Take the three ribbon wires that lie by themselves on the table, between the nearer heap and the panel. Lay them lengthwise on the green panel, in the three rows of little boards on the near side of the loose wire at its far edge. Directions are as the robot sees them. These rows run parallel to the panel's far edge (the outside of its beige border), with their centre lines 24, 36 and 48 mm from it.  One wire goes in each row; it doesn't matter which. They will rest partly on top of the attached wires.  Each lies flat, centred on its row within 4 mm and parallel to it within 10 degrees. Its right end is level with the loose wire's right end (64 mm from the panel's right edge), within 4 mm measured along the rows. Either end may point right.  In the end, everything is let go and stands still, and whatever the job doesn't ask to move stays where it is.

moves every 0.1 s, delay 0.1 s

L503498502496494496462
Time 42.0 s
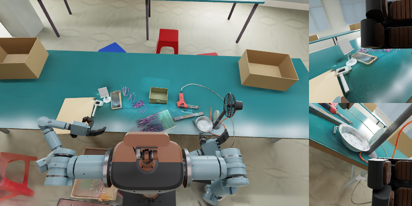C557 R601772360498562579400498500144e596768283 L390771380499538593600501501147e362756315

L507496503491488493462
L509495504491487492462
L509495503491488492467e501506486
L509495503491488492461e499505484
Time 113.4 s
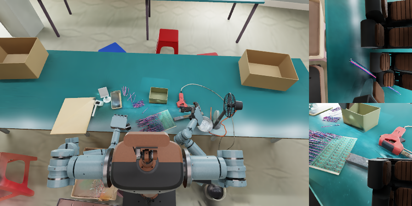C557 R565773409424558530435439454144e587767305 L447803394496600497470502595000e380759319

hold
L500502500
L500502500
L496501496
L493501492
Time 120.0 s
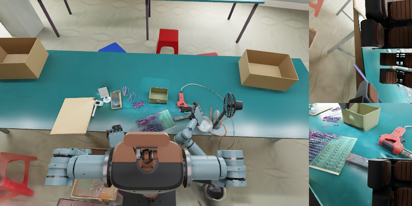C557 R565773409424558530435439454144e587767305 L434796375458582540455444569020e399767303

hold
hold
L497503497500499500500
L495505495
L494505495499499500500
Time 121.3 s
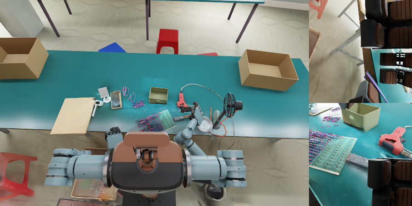C557 R565773409424558530435439454144e587767305 L430800372457582538454443568021e400767301

L497503500
L497503500
L498503500
hold
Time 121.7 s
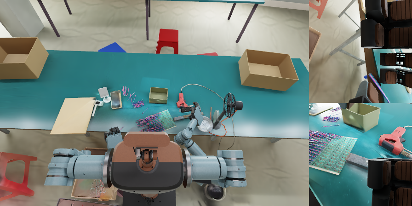C557 R565773409424558530435439454144e587767305 L429802372457582538454443568021e400767300

L499501500
L499501501
L499501501
L498502501
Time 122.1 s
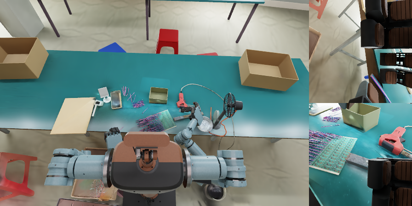C557 R565773409424558530435439454144e587767305 L429802372457582538454443568021e400767300

L499502501
L499502502
L499501502
L499501501
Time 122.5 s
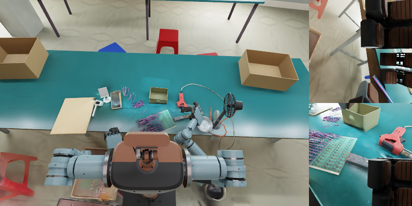C557 R565773409424558530435439454144e587767305 L428803372457582538454444568021e400767300

L499502501
L499502501
L499502501
hold
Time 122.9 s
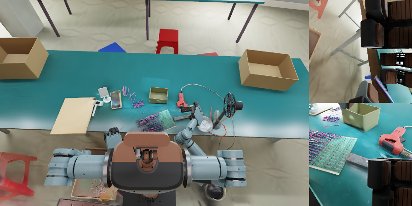C557 R565773409424558530435439454144e587767305 L428804373457582538454443568020e400767300

hold
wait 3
L500499500
L500497500
L500498500500500500489
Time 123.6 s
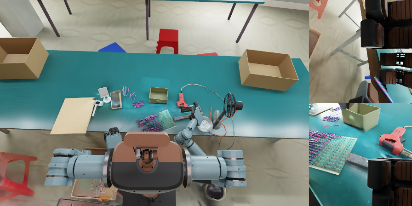C557 R565773409424558530435439454144e587767305 L428804373457582538453443568020e400767301

L500500500500500500488
hold
hold
hold
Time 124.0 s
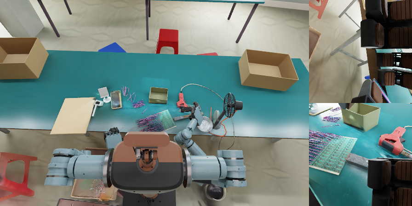C557 R565773409424558530435439454144e587767305 L428804373457582538453444568008e400767301

hold
L500499500500500500491
L500500500500500500491
hold
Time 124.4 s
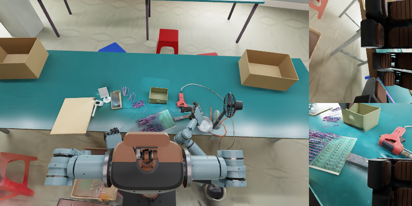C557 R565773409424558530435439454144e587767305 L428803373457582538453444568001e400767301

hold
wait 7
L500493501
L501486502
L506484507
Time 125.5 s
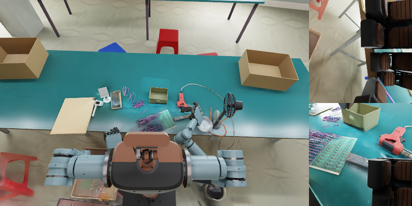C557 R565773409424558530435439454144e587767305 L428801373456582538453444568000e399767302

L510486512
L515481518
L519476522
L511485514
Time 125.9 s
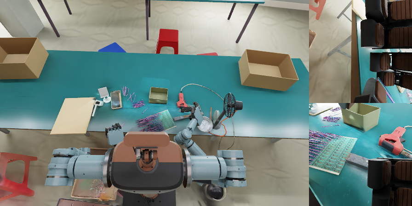C557 R565773409424558530435439454144e587767305 L432794379456582537454444568000e398766305

L503496503
hold
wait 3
L504500503e503500501
L517499512499503499500e509499503
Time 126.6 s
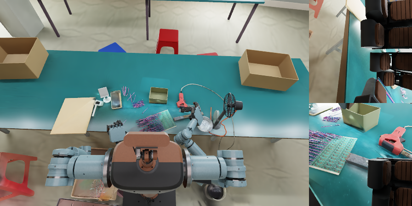C557 R565773409424558530435439454144e587767305 L435791382457582538453444568000e401766308

L534498522498507498500e516498506
L547497529497510498500e523496509
L557496533495511498500e529494511
L563497534493512499500e533492511
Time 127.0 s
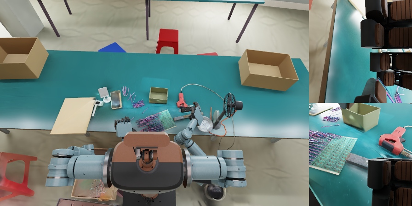C557 R565773409424558530435439454144e587767305 L452791392463585539461448576000e407765310

L567498532492513499500e535489511
L566499527490514498500e534487512
L562500521489513498500e531486511
L556501515490512499500e529486509
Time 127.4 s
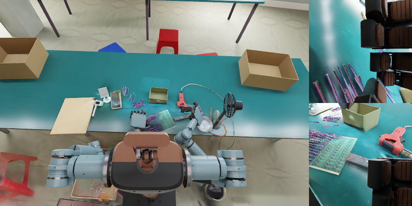C557 R565773409424558530435439454144e587767305 L484791406474591532479462590000e423759315

L547502509490510499500e525487507
L535502503492508500500e518489505
L521501501496505500500e510494503
L507499500e504497501
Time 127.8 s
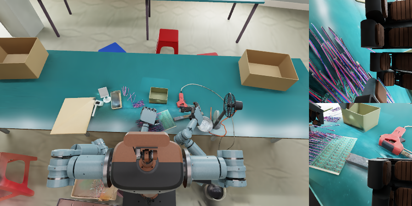C557 R565773409424558530435439454144e587767305 L499792408478594525490472596000e431755318

L500499500
hold
hold
hold
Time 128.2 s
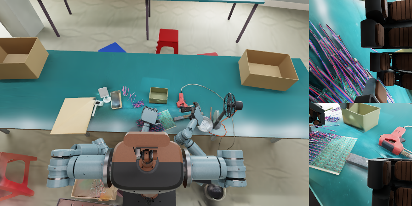C557 R565773409424558530435439454144e587767305 L500792408479595525491473596000e432755318

hold
L501500500497499506500
L501500499494498512500
L502501499495498510500
L502503499495498507500
L502503499497499505500
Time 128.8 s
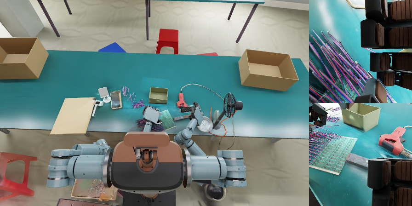C557 R565773409424558530435439454144e587767305 L500793408462591517492479597000e436753317

L502503499499500502500
L501503500499500502500
L500502500
L500502500499500501500
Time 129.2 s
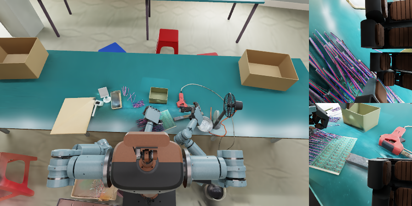C557 R565773409424558530435439454144e587767305 L500794408460590515493481598000e438751317

L500502500
L501502500
L500502500
L500502500
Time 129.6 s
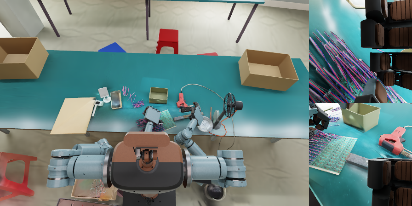C557 R565773409424558530435439454144e587767305 L500795407459590514493482598000e438751317

L500502500
L500502500
L500502500
L500502500
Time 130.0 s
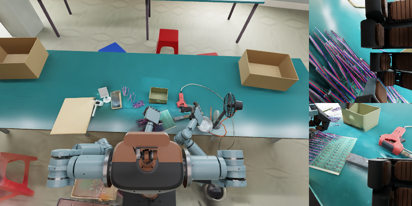C557 R565773409424558530435439454144e587767305 L500796407459590514493482598000e439750318

L500502500
L500502500
hold
hold
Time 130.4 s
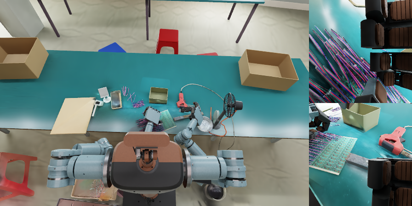C557 R565773409424558530435439454144e587767305 L500797407459590514493482598000e439750318

hold
hold
L500501500500499501514
L500501500500499501508
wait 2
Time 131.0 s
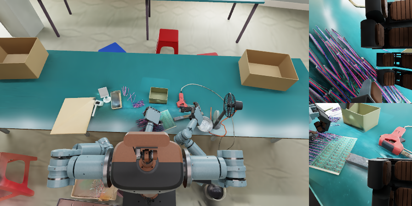C557 R565773409424558530435439454144e587767305 L500797407458590514492481598007e440749318

L500501500500500500505
hold
hold
hold
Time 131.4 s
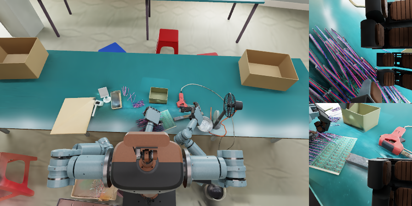C557 R565773409424558530435439454144e587767305 L500798407458590514492482598008e440749319

hold
hold
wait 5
L500499500500500500507
L500499500500500500507
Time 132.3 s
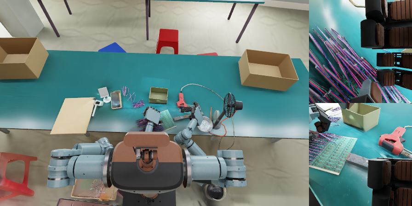C557 R565773409424558530435439454144e587767305 L500797408458590514492481598011e440749319

hold
L500499500
L500493500
L500487500
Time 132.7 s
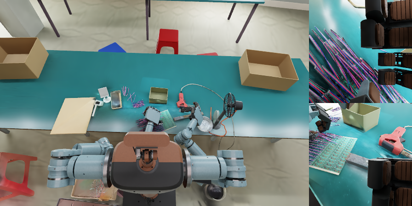C557 R565773409424558530435439454144e587767305 L500796408458590514492481598014e440749318

L500481500500500499485
L500476500500500499485
L500487500
L501498500
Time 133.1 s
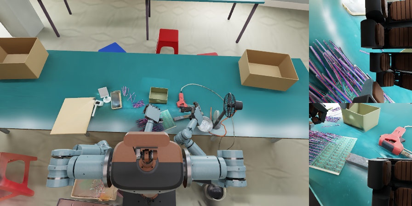C557 R565773409424558530435439454144e587767305 L500788408458590515493481598000e438752315

L500500500
hold
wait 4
L501496499496504498514
L502493497491507495507
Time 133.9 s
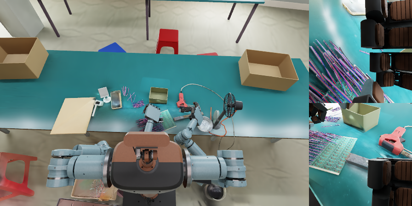C557 R565773409424558530435439454144e587767305 L501788408459590514494482598002e438752314

L502492496490507494510
L503494494490507493509
L505495492490507493520
L506496490490507493517
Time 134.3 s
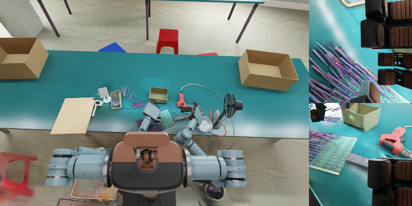C557 R565773409424558530435439454144e587767305 L502785406466594504505497600017e438755308

L507499488490506493524e517491485
L508501487490505493519e498501503
L508499490493505494508
L507499491496503496529
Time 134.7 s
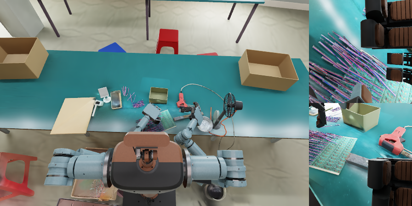C557 R565773409424558530435439454144e587767305 L505786400476597492516512598045e442753303

L506500490496503498528
L507500489496503498511e485507511
L507500490497503498500e485506511
L505500491498503499500
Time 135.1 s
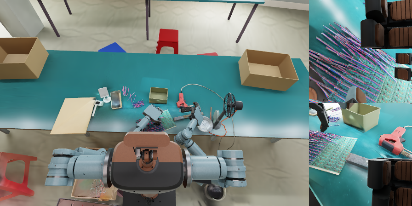C557 R565773409424558530435439454144e587767305 L508786395479597488520517596072e438755306

L504500492498502498500
L505500493498502499535
L504501493498501499535e493502507
L504500493498501499514e491503507
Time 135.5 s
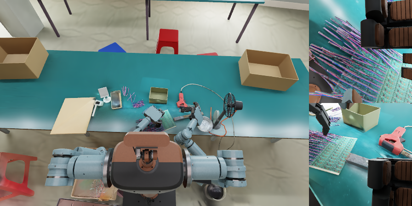C557 R565773409424558530435439454144e587767305 L510786392481597485523520595098e436756308

L503501494
L504500495499501499500
L503501494
L502500495499501499500
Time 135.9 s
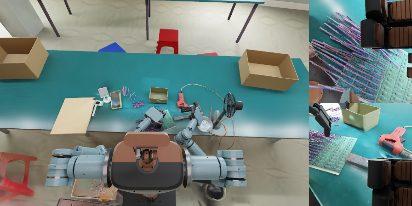C557 R565773409424558530435439454144e587767305 L511786390481597484525521595106e434757309

L503501495e492502508
L502501496499501500500e492501509
L501500498
L502500498
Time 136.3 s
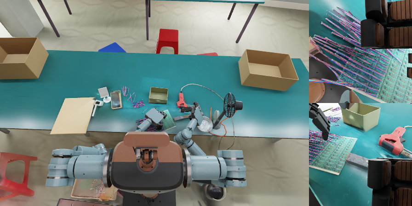C557 R565773409424558530435439454144e587767305 L512786388482597482526523594106e432757311

L502500497499501499500
L502501497
L501501498
L501500498e495501506
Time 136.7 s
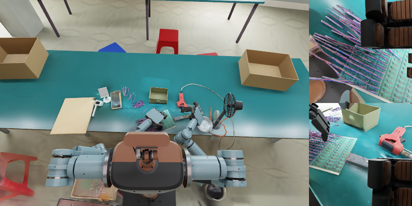C557 R565773409424558530435439454144e587767305 L513786387482597481527523594106e431757311

L501500497e494501507
L500500498500501500500
L501500498
L501500499
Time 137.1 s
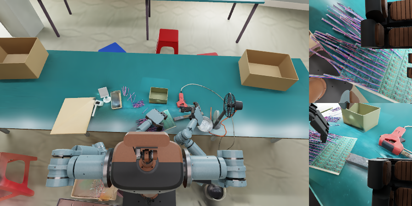C557 R565773409424558530435439454144e587767305 L513786386483597481528524593106e430758312

L501500498
L501501498499501500500
L502501498e496500506
L502500498
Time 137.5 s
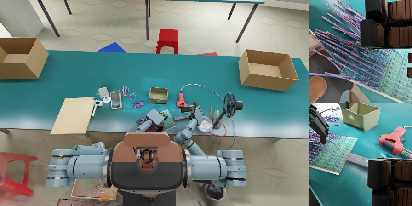C557 R565773409424558530435439454144e587767305 L514786385484596480529525593106e430757313

hold
hold
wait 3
L500502500498500499500
L500505500497500499500
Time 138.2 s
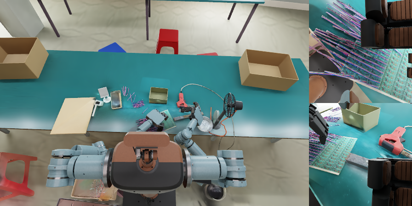C557 R565773409424558530435439454144e587767305 L515786384483596479529525593106e429757314

L500505501
L500505501498500499500
L499505500
L499503501498500500500
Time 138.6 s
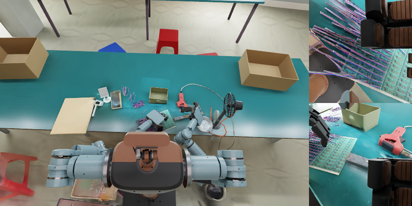C557 R565773409424558530435439454144e587767305 L514789385484596476529527592106e429757315

L500503500e496499508
L500502501499500499500e495499507
L499503501
L500502500499500500500
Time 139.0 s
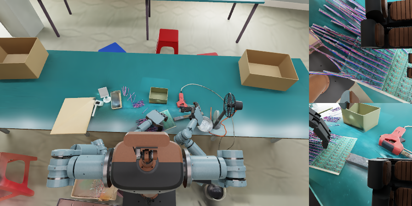C557 R565773409424558530435439454144e587767305 L515790385485595474529529591106e428757317

L500502500
L500502501499500499500
L500503501
L500503501499500500500
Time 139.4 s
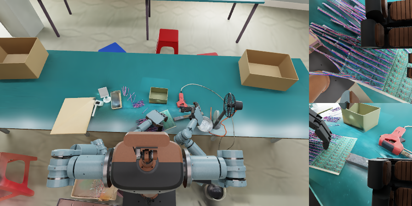C557 R565773409424558530435439454144e587767305 L514791385486595473530530590106e427757317

L500502500e497498506
L500502500499500500500e496499507
L499502501
L499502501499500500500
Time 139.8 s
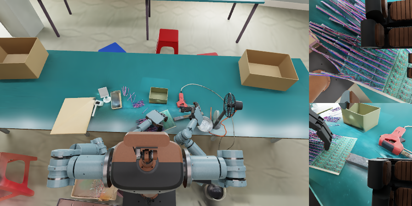C557 R565773409424558530435439454144e587767305 L514792385486595471530532590106e426757319

L500503500498500499500
hold
hold
hold
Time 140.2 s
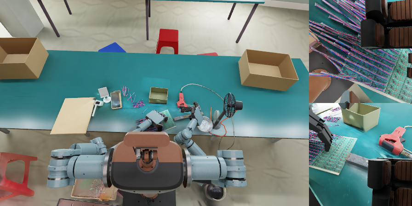C557 R565773409424558530435439454144e587767305 L514793385486594470530533589106e426757319

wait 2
L500501501
L499502501
L499502501
L500502501
L500502501
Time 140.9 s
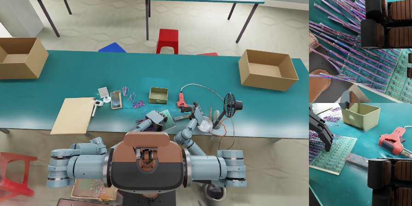C557 R565773409424558530435439454144e587767305 L514794385487594470530533589106e426757319

L499502501
L499502501
L500502501
hold
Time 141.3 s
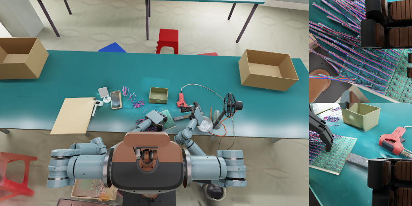C557 R565773409424558530435439454144e587767305 L514794386487594469530533589106e426757319

L500502500e497499505
L500502500e496499505
L499502501
hold
